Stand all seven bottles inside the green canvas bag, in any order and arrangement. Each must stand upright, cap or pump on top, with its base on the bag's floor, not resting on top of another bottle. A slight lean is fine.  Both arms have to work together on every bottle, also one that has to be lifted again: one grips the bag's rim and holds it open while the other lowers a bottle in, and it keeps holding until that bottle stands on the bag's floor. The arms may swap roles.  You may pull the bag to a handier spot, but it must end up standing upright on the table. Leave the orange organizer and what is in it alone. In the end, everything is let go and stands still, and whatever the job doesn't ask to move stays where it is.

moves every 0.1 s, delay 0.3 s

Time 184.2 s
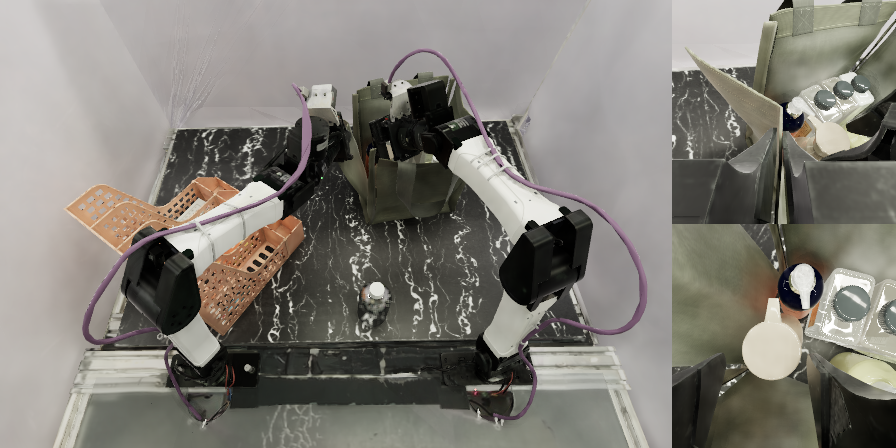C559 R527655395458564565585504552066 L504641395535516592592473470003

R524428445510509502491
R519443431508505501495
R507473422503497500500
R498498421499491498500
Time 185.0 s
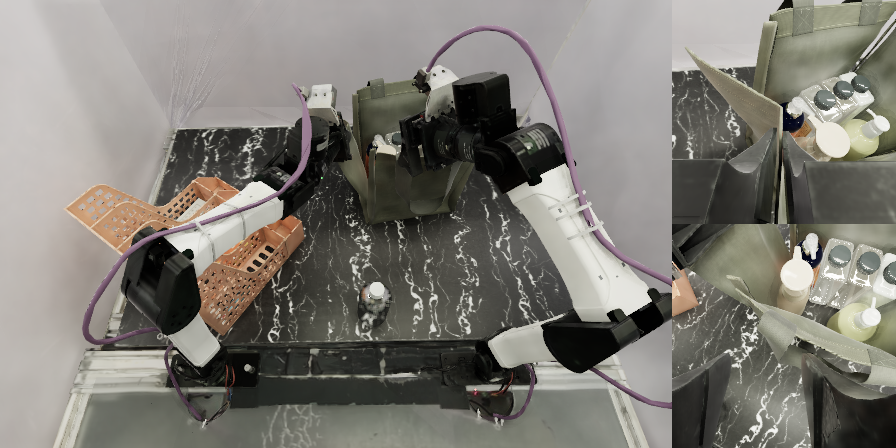C559 R534630365457558569585502552057 L504641395535516592592473470003

R479531436498478495500
R477531438499477496500
R478532442499478496500
R479531446500480496500
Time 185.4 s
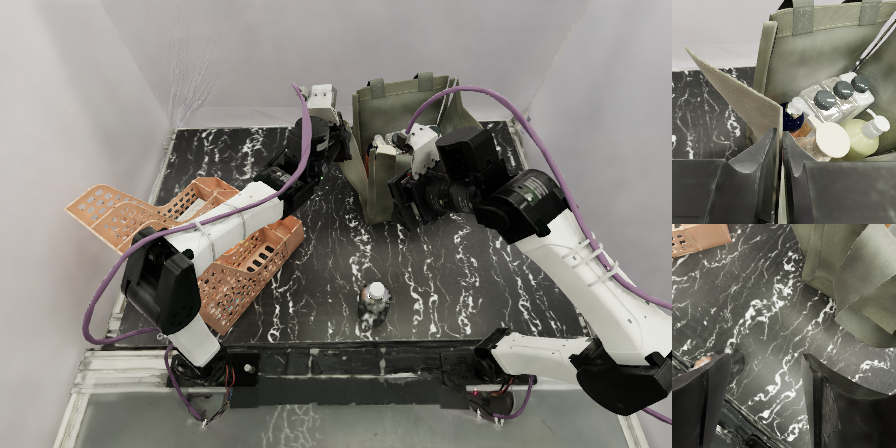C559 R529642342449567553574503567057 L504641395535516592592473470003

R481523458501484498500
R484517470502488499500
R487507485504494501500
R489502493505498503500
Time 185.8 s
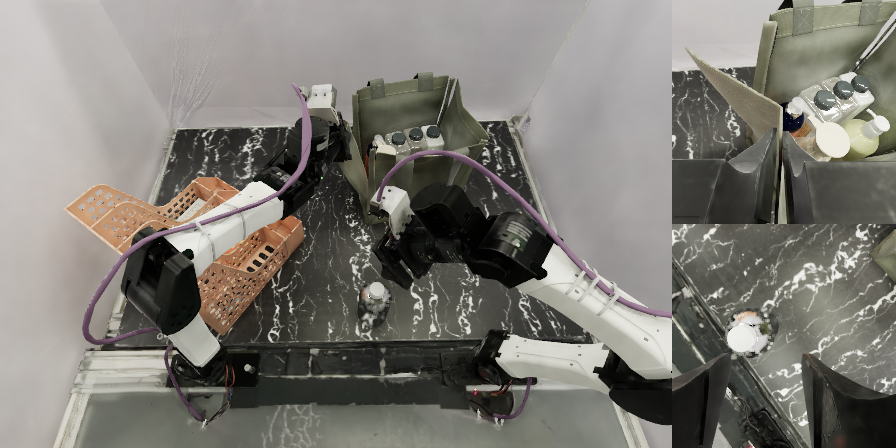C559 R523653322442573536555503583057 L504641395535516592592473470003

R491497500505500504500
R492494504505502505500
R494491508505503505500
R494491509505503505500
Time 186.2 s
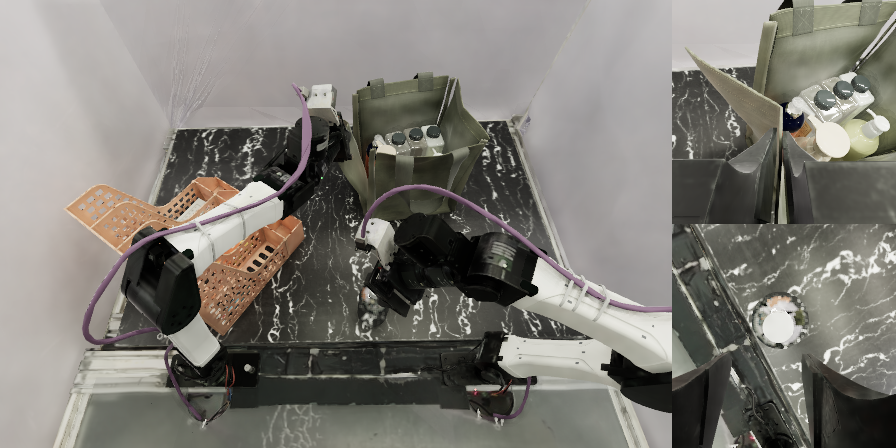C559 R520660311442578525543503590057 L504641395535516592592473470003

R494491508505502505500
R494491508505502505500
R495492507504502505500
R496495505503501503500
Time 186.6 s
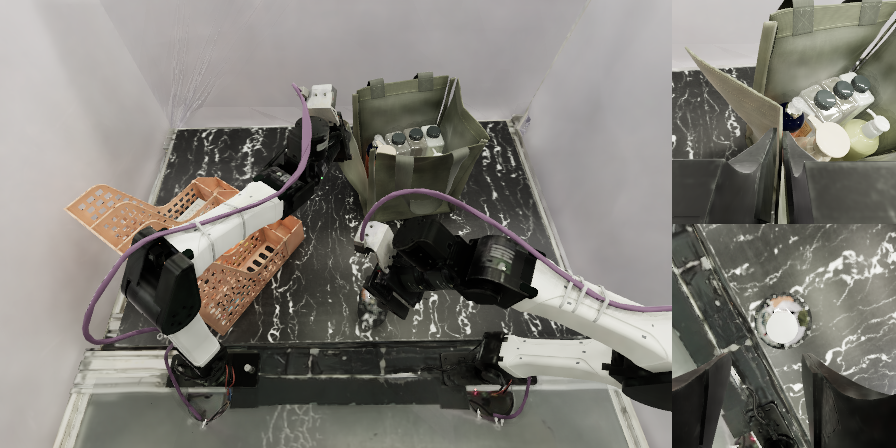C559 R520661311442577526543502590057 L504641395535516592592473470003

R498498502
hold
hold
R500502499
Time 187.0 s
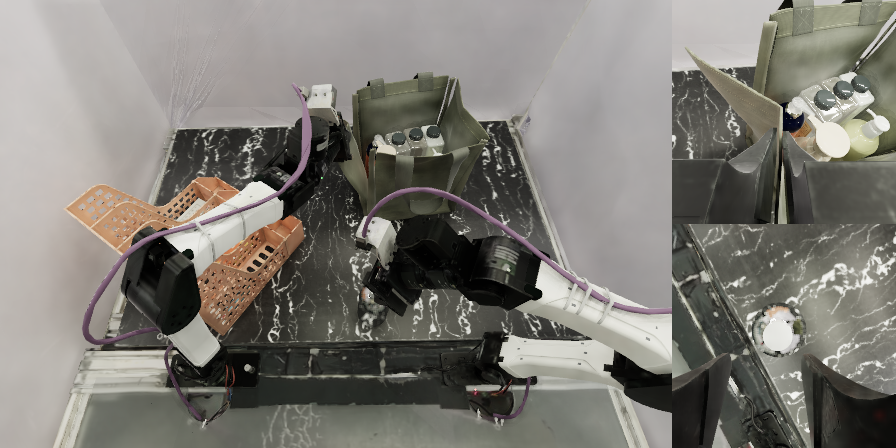C559 R518658312439574529544501590057 L504641395535516592592473470003

R500502499
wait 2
R496514503498501497500
R493528507497501495500
R492537507497501495500
R493537507498501497500
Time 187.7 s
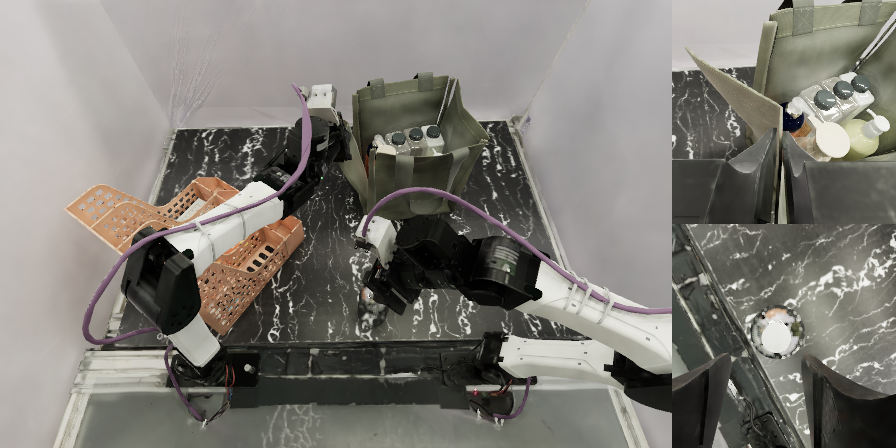C559 R518658313439573530545500590057 L504641395535516592592473470003

R494524505
R494513505
R494504505501501503500
R495500504501501503500
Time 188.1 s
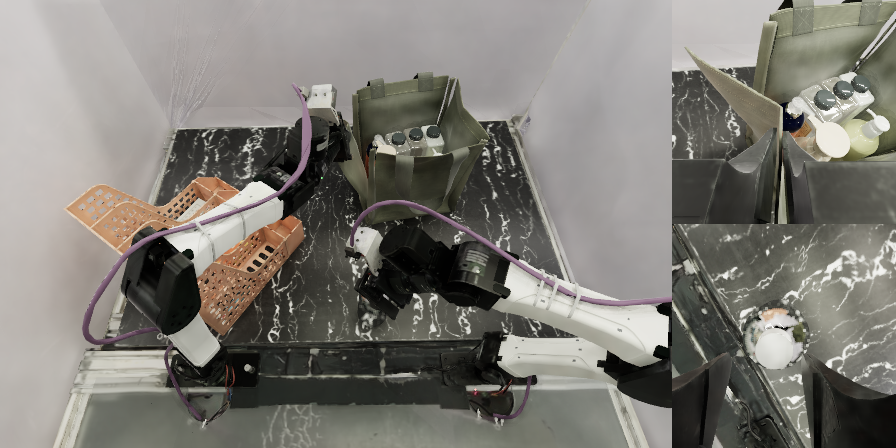C559 R517670313445579527545500589057 L504641395535516592592473470003

R497497503
R498498502
R500499502
hold
